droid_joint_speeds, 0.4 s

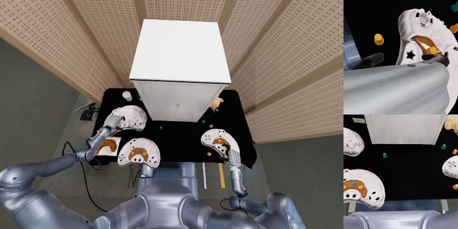R joints 4 -86 -10 -80 -66 87 3, 253 -420 77, 35 45 -82, 90 -40 16, 72, tips 4 91 124, -6 150 141, -14 88 86, -30 82 72, -47 87 67. L joints -39 -64 -1 -88 57 40 12, 443 346 129, -6 -20 -98, 100 -3 -5, 61, tips -14 98 126, -7 146 141, 8 84 88, 24 83 75, 41 91 65. Camera 222 -24 901, 37 -1 -93, 0 -100 2

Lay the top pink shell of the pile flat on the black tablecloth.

[0.04, 0.04, -0.02, -0.32, 0.07, 0.05, -0.38, 0.24, 0.000, 0.000, 0.000, 0.000, 0.000, 0.000, 0.000, 0.000, 0.000, 0.000, 0.000, 0.000, 0.000, 0.000, 0.000, 0.09, 0.09, 0.06, -0.37, 0.12, 0.17, 0.18, 0.83, 0.000, 0.000, 0.000, 0.000, 0.000, 0.000, 0.000, 0.000, 0.000, 0.000, 0.000, 0.000, 0.000, 0.000, 0.000]
